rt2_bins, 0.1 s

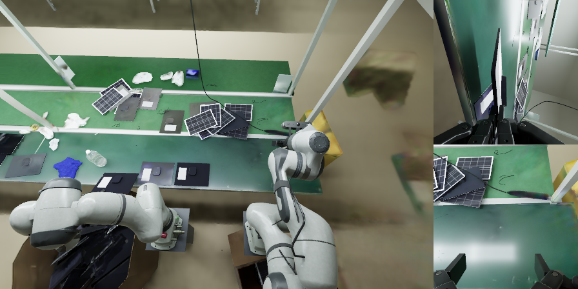R 347 -347 409, 47 -1 -88, -1 -100 0, 88. L 132 663 131, 84 -40 -37, 41 3 91, 5. Camera -132 -33 1265, 47 3 -88, 5 -100 -1

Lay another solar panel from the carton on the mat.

0 128 128 128 128 128 128 0 139 129 126 128 126 126 255
